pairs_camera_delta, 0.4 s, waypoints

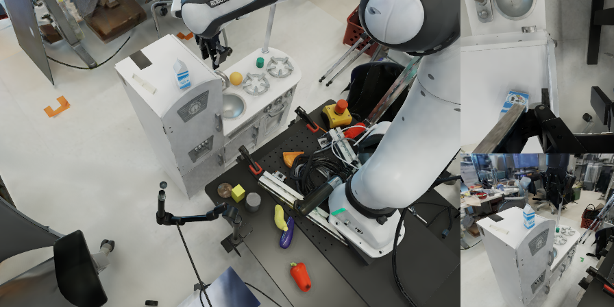R -58 -284 929, 1 44 90, 62 70 -35, 49. Camera 1281, 0 -46 -89

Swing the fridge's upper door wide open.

position x=-12 y=-1 z=+2 rotation rx=-0.9 ry=-1.8 rz=-1.8 grip=+1
